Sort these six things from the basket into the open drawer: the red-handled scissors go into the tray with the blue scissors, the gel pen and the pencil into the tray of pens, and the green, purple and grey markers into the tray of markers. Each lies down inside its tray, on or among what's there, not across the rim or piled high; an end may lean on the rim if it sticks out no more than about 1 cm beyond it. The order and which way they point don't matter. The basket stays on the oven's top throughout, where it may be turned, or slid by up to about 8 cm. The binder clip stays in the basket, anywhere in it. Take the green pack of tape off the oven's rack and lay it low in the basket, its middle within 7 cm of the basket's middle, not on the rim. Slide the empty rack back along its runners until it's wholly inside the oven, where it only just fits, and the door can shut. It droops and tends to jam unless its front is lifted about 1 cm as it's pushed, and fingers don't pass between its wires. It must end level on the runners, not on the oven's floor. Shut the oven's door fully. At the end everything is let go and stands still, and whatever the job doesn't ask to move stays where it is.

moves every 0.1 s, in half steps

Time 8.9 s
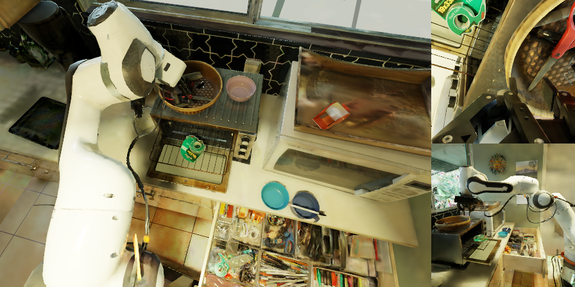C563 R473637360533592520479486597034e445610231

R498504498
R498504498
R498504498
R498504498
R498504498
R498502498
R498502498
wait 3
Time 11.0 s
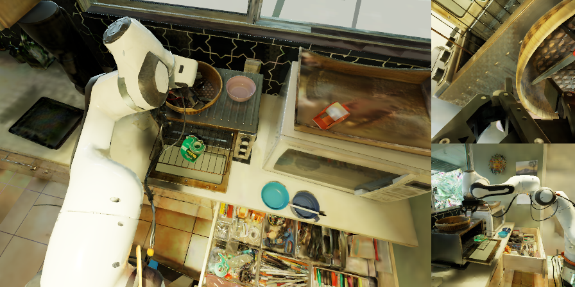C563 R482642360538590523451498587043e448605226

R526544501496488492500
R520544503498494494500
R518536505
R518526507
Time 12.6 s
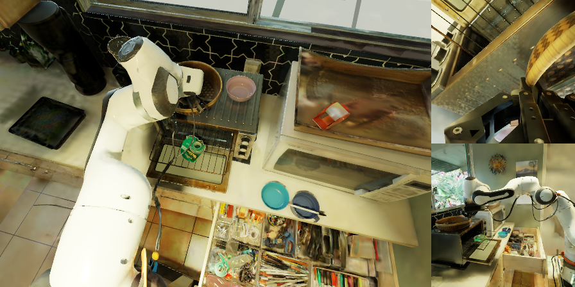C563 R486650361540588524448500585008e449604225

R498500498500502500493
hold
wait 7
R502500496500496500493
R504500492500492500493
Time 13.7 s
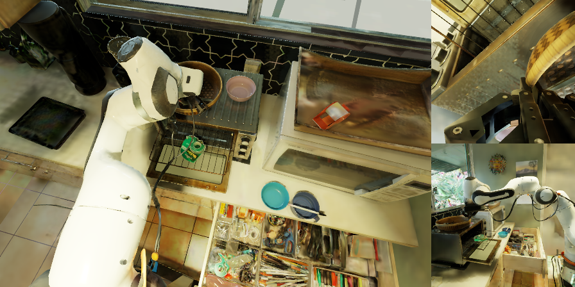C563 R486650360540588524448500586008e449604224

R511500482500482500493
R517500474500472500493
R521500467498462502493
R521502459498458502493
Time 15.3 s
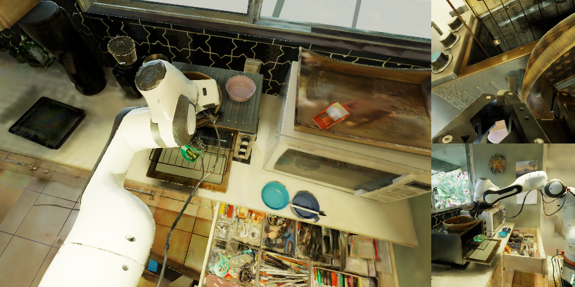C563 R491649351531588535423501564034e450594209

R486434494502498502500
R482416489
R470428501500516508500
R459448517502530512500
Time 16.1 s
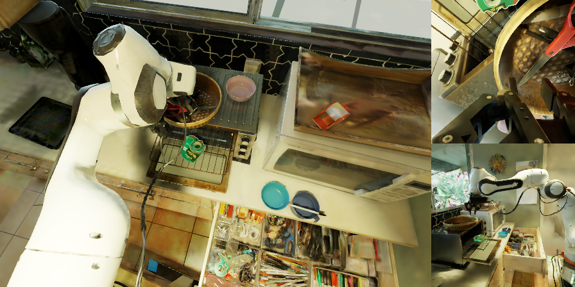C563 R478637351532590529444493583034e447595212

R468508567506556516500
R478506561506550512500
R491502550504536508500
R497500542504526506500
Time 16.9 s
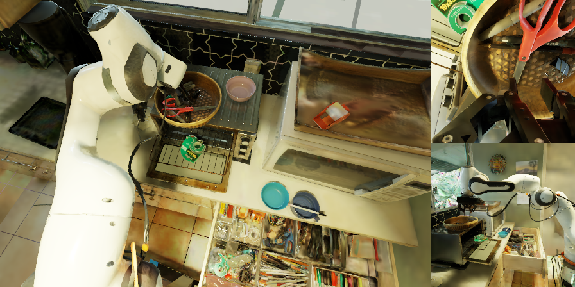C563 R472638359531592522471487595034e446606227

R504502514
R504498514
R506492512
R506486508
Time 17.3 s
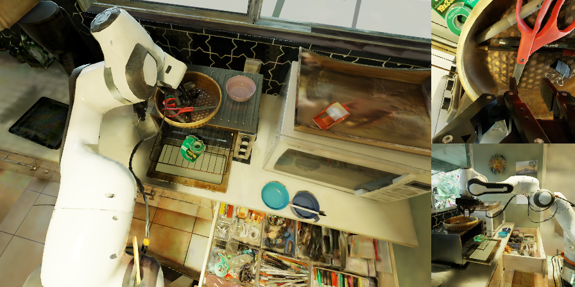C563 R472640360532592521473488595034e445608230

R504486504
R502488500
R500494498
hold
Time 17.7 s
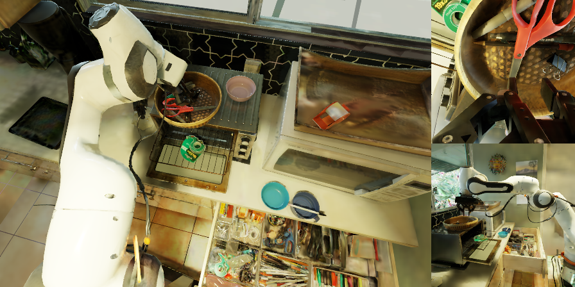C563 R472638361532592522473486595034e445609230

hold
R500504498
R500504498
R500504498
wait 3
R504526500496506496500
R510548502492512492500
R512570506492518490500
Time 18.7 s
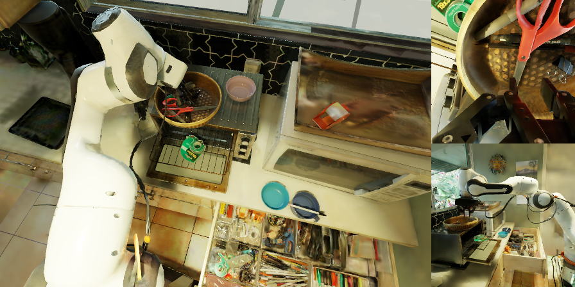C563 R473642360535592519475489596034e445610231

R512580512492520488500
R510572512496516492500
R510560510498510494500
R508540506500506498500
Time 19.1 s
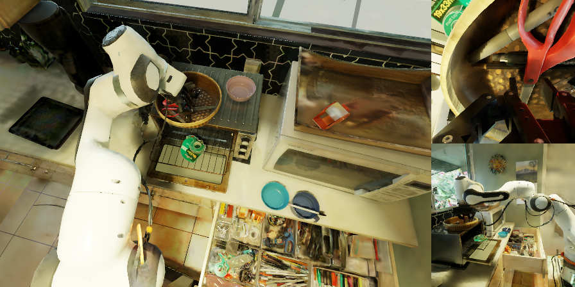C563 R475654362540591512481495598034e444614235

R508526506
R506512506
R504506506
R502502506
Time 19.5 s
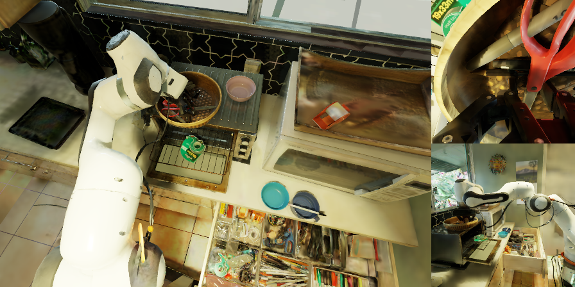C563 R475656362540591512482495598034e444614235

R502500506
R502498506506502500466
R502498506506502500466
R502498502504502500469
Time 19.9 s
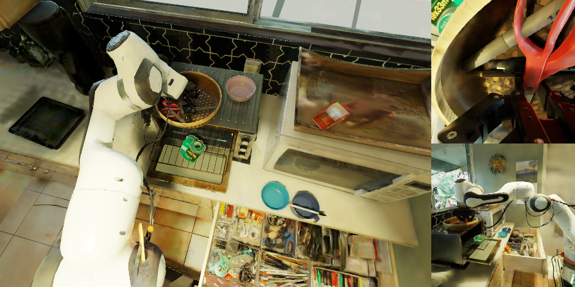C563 R475656363540591513482494598022e444614235

R502498498502500500478
R500500496500500500482
R500500496500500500483
R500500496500500500483
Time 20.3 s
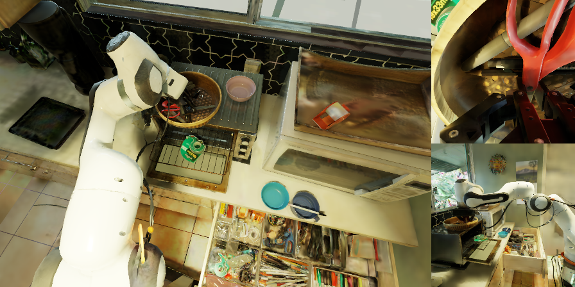C563 R475656363540591514483493598018e444614234

hold
hold
hold
hold
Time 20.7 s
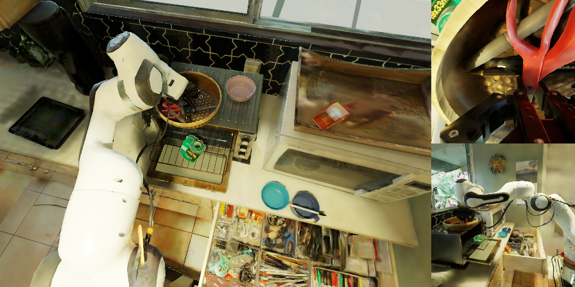C563 R476656362540591514483493598018e444613234

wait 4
R498482500
R498464500
R498424502508500498490
R498390502516500496490
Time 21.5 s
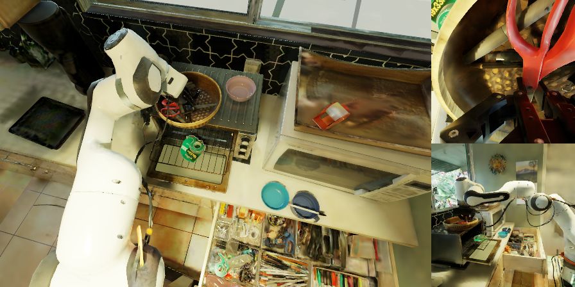C563 R476652363541590516483491598018e444612233

R501370482522500495490
R503362462526500495490
R509410404512486500490
R516462352494474506490
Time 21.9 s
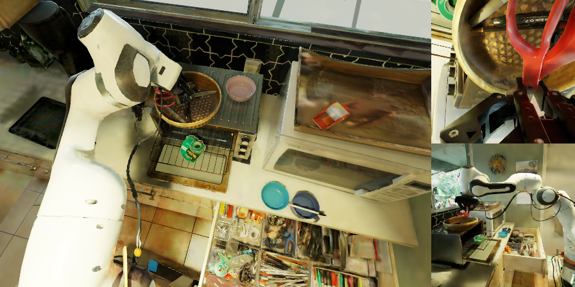C563 R476634360542587526481480596017e444604225

R520512310476456511490
R520540286464444515490
R530570281462440515490
R538582293464440515490
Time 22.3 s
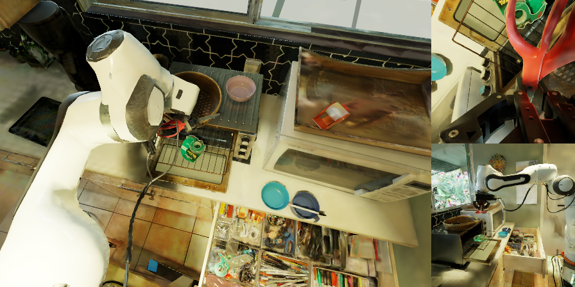C563 R481636330529594520458494591017e443589199

R559582314472446515490
R577578330478452515490
R590576351486458516490
R600574365490462514490
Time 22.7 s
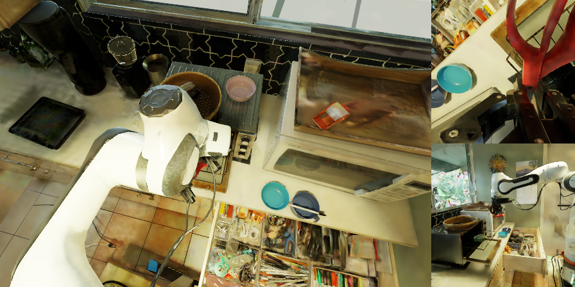C563 R494650304518598510440503580017e441584183

R606574379492466514490
R607572387494468512490
R611572395496468512490
R613570399496470512490
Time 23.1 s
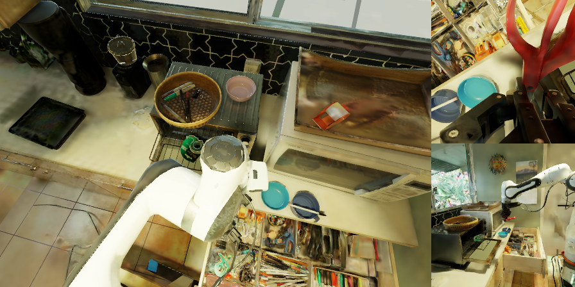C563 R511664283511599505430504571017e441584178

R615570403496470512490
R619570407498470512490
R622578418498470510490
R626588424500470508490
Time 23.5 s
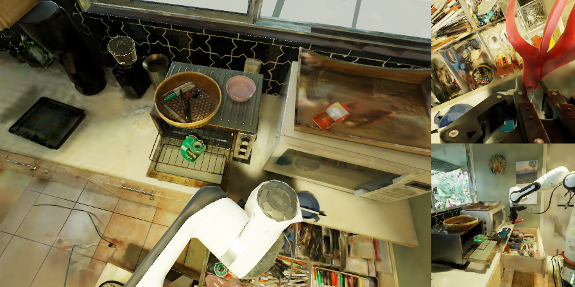C563 R528677265504600502421502562017e445584177

R630600436500470506490
R632610442502468504490
R633620454504468500490
R633626462506468498490
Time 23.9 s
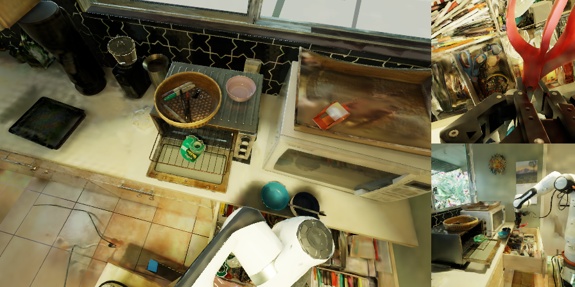C563 R545695252501600503414500551018e453586184

R633636472508466496490
R633642478510466494490
R632646486512466492490
R634648492514466492490
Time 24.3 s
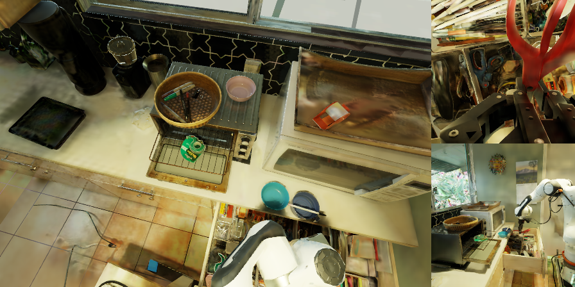C563 R559717244501600508407498538018e466592193

R629642522518470491490
R625640550524474489490
R606628587530480487490
R591616613534484485490
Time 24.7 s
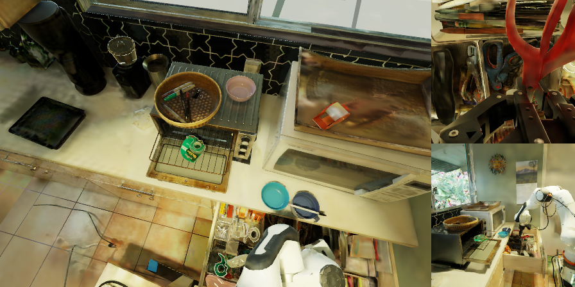C563 R571738247504598520404498528018e481603201

R576604624536488485490
R568594628538492485490
R563584610532494487490
R559580592528496489490
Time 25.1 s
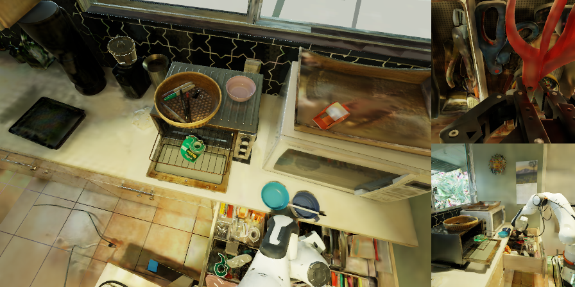C563 R574751260507594534403498526018e491613204

R556572572522496491490
R554566562518496493490
R551554549514498492490
R547544545512498492490
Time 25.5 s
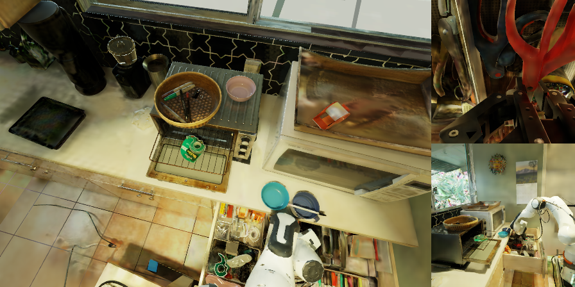C563 R576761267508591540403498525018e499622204

R543526537510498492490
R539514531508498494490
R535504527508498494490
R533502523508498494490
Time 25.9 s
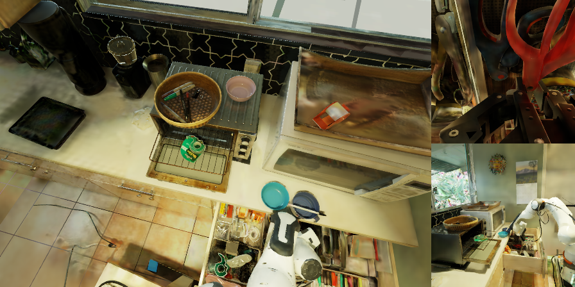C563 R578764269509591541403498525017e501626204

R531502523506498494490
R531504521506498494490
R527504519504498496490
R522502515
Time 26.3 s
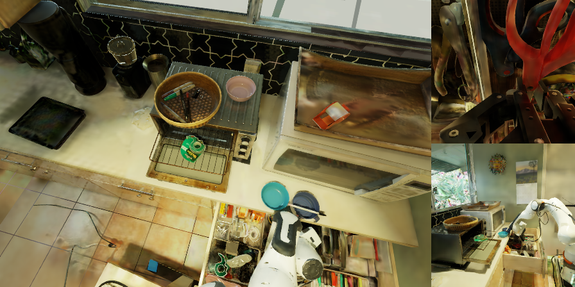C563 R580765270510590543403499525017e502628204

R514500508
R506498506
R500496502
R496494500
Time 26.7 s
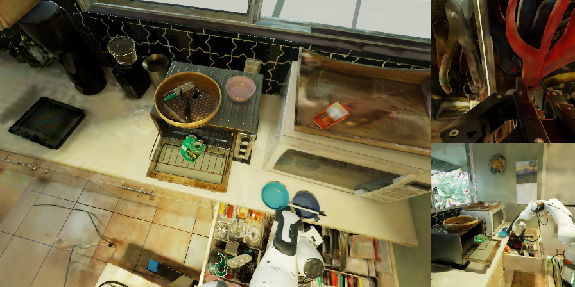C563 R582765271511589544403500524017e502629205

R496496500
R494496498
R494496498
R494496498
R494496498
R494496498
R496496498
R496496498
R496496498
R498496498
R498498496
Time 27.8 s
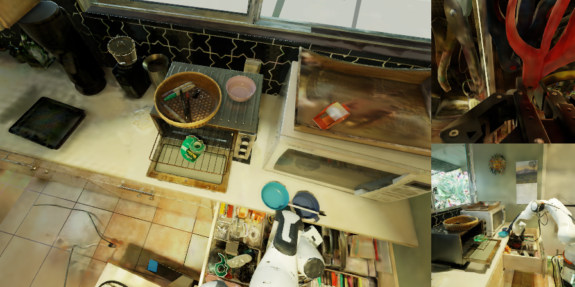C563 R582765272510589544403500524017e502629205

R496498496
R496500496
R496500496
R498500496
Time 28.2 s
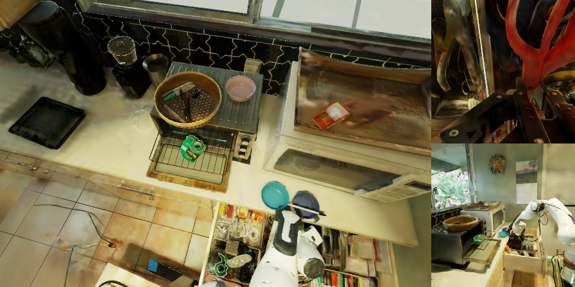C563 R581764272510589544403499524017e502629205

hold
hold
hold
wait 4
R500500500500500500516
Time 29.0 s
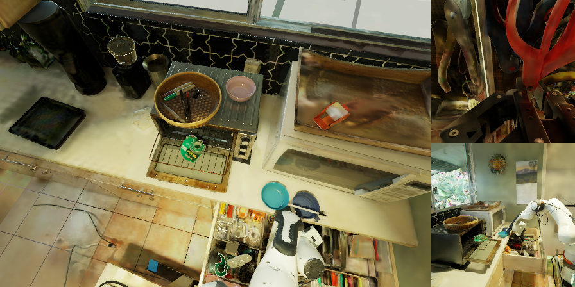C563 R581764271510589544403499524017e502628205

R500498500500500500516
R500498500500500500516
R500498500500500500509
R496482492
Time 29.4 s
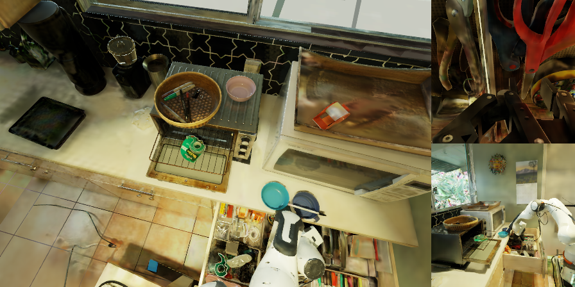C563 R582764271511589544403500524033e502628204

R494466484496500500500
R493444472492500502500
R489426464490500504500
R480408435478500505500
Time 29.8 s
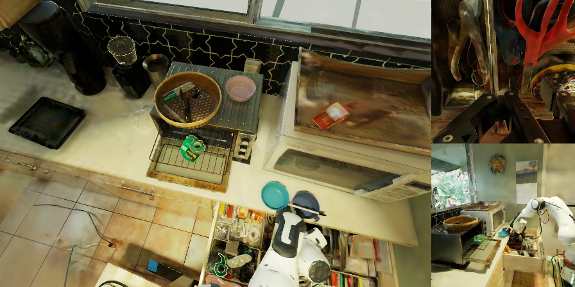C563 R582757267510591541403500524033e498622204

R471396409470500507500
R457380389462500509500
R443370380458500511500
R419356406466498509500
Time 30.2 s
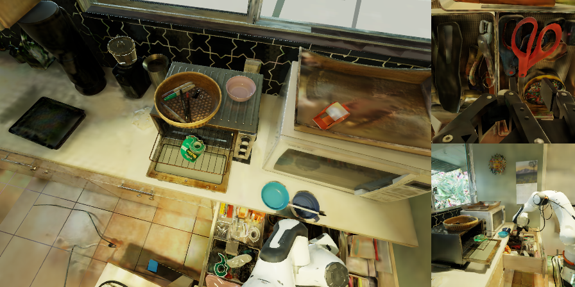C563 R578739251505597523403500523033e486608202

R400350435476496505500
R381348479488492500500
R370350504496488498500
R363352522502486496491
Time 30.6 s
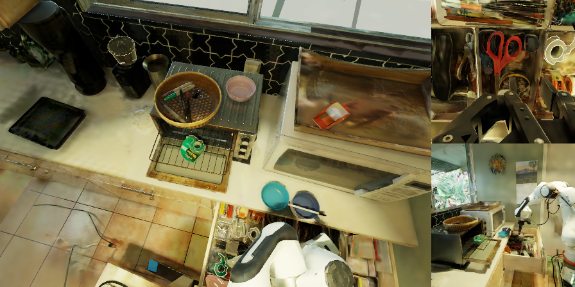C563 R563717248503599516402500519032e468593193

R365354530504486494491
R369358538504486494494
R371360546504486494500
R374366562504486492500
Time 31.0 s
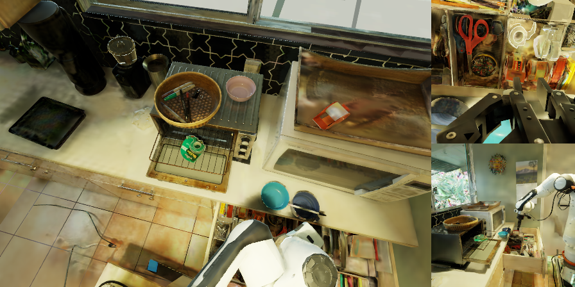C563 R543695254502598519401500513024e451585180

R376372574506486492500
R379380587506486492500
R385388595504486492500
R391396605504486490500
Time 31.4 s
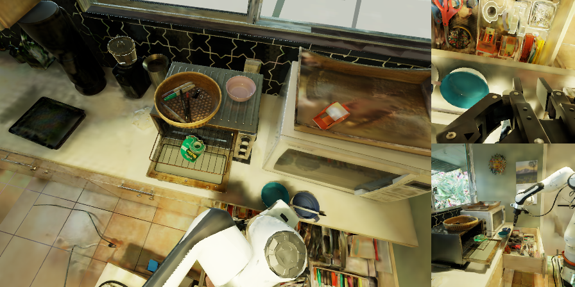C563 R523678266502597523400501505024e439583171

R397400615504486490500
R400402625504486490500
R404400631504488492500
R406400635502488492500
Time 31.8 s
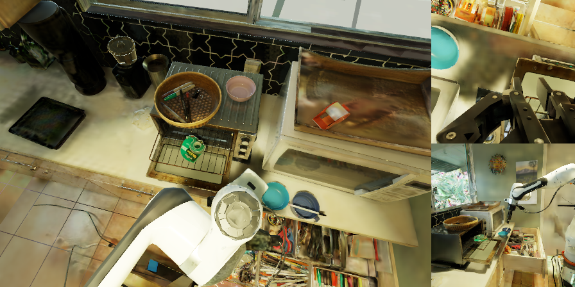C563 R505664283504596526400504499024e434583168

R406400637502486492500
R410404645504486492500
R411410653504486494500
R417422666504486494500
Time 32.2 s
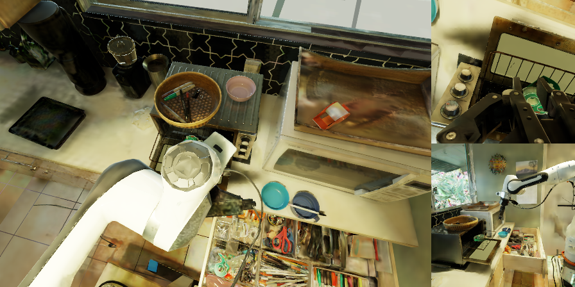C563 R490651297505596529400507493024e434583170

R421428678502486494500
R428440690502486496500
R434448702502486496500
R444462712504486498500
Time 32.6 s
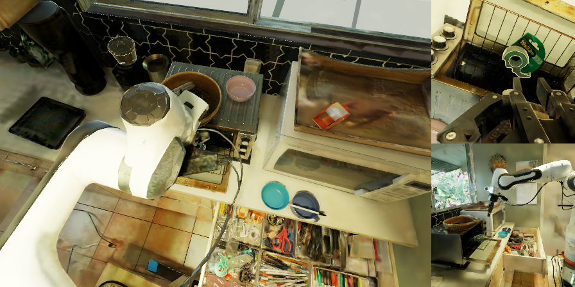C563 R474640321506595532402511485024e439585185

R450472721504486498500
R453482725504486498500
R455488727506488498500
R460496709506490500500
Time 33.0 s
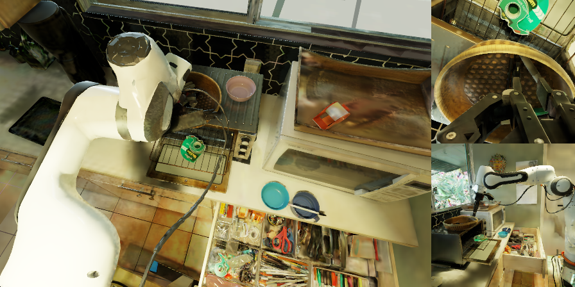C563 R465637347506594533403514479024e445592206

R467502687506490502500
R480504645506494502500
R491504612506496502500
R500502576506498504500
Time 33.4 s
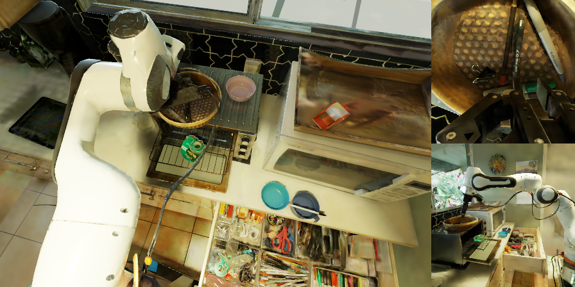C563 R461638363505594534404514475024e448603223

R504498552
R505496538
R503498530
R499500528
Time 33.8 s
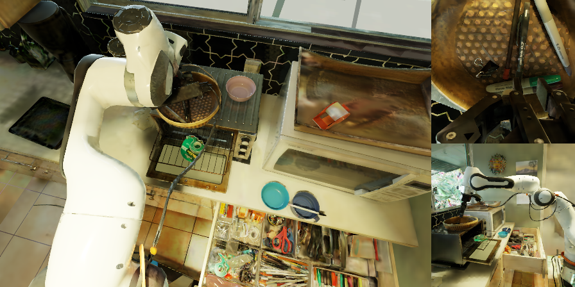C563 R462637366504594535404514476024e448606227

R497504526
R499502524
R503496520
R504488512
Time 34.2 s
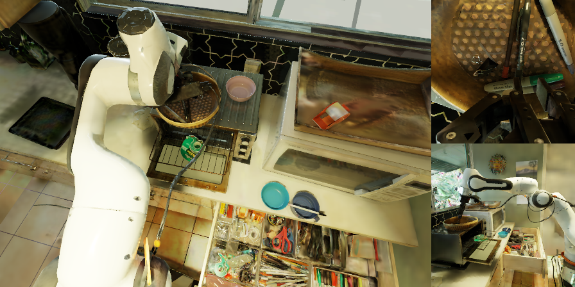C563 R461639369503593535404513475024e449609230

R502486506
R500488500
R498494496
R500498496
